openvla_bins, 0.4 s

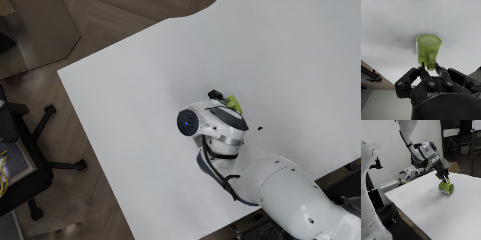R 169 -46 1152, 44 -16 88, -48 -87 9, 39. Camera 1249, 0 -10 -100

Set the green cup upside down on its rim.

128 128 128 128 128 128 110
